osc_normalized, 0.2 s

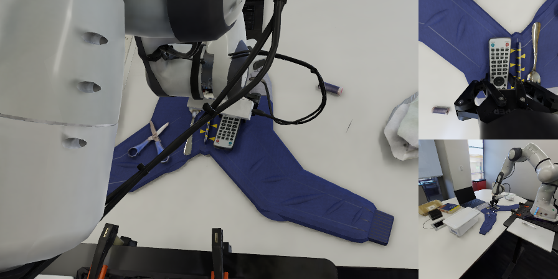R 565 -102 30, 0 1 -100, 24 97 1, 58. Camera 4 -199 850, 51 16 -85, 9 -99 -13

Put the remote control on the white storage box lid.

[0.000, 0.002, 0.003, 0.000, 0.000, 0.000, -0.32]
